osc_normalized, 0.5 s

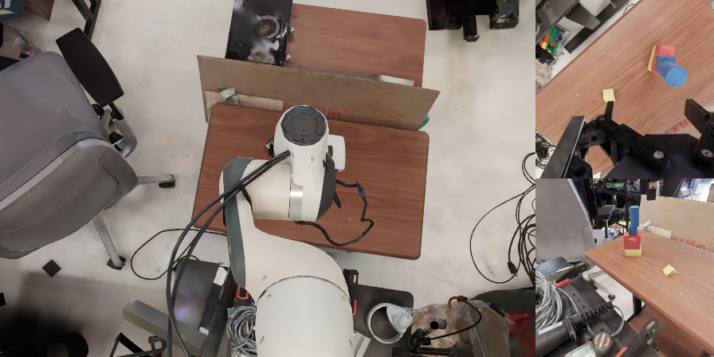R 546 80 209, -1 0 -100, 57 82 0, 88. Camera 314 94 1239, 20 4 -98, 18 -98 0

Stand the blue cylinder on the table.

[-0.012, 0.213, -0.087, -0.010, -0.006, -0.049, -0.99]
